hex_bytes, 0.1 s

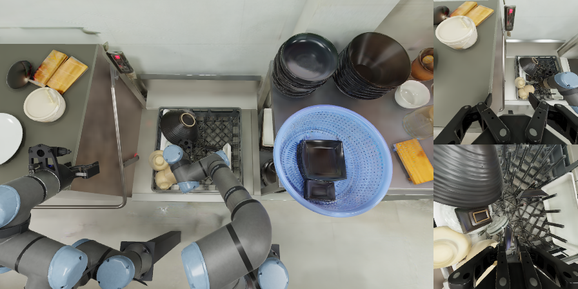R -158 1131 230, 7 100 7, 96 -5 -28, 24. L -444 709 146, -1 88 47, 100 1 1, 88. Camera 1268, -1 96 29, 100 1 0

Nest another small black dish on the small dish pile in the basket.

80B80A8448987B67778C7800800800800800800000
